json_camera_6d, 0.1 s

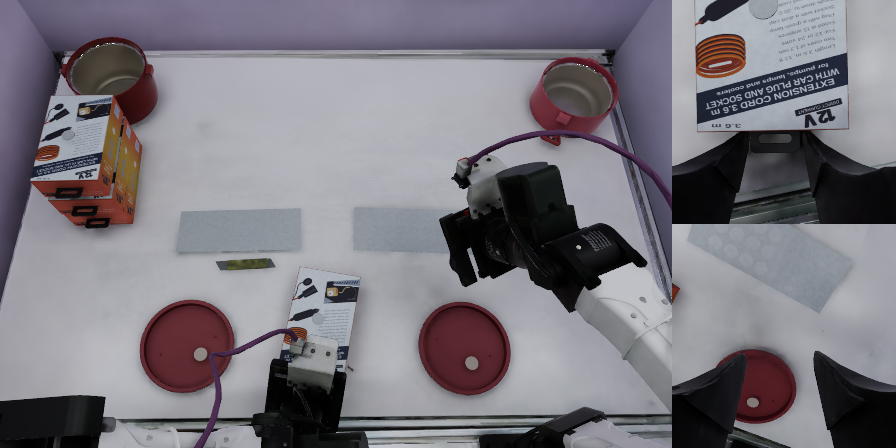R 202 42 782, -28 -11 96, 89 -40 21, 62. L -40 246 804, 13 -43 90, 98 18 -5, 52. Camera 854, 2 -42 -91
{"right": {"position": [0.202, 0.042, 0.782], "rotation": [-0.362, -0.909, -0.206, 0.891, -0.402, 0.212], "gripper": 0.062}, "left": {"position": [-0.040, 0.246, 0.804], "rotation": [0.136, -0.886, -0.442, 0.983, 0.178, -0.054], "gripper": 0.052}}

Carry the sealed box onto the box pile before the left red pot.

{"right": {"position": [0.202, 0.042, 0.782], "rotation": [-0.362, -0.909, -0.206, 0.891, -0.402, 0.212], "gripper": 0.062}, "left": {"position": [-0.041, 0.246, 0.804], "rotation": [0.133, -0.890, -0.436, 0.983, 0.176, -0.058], "gripper": 0.040}}
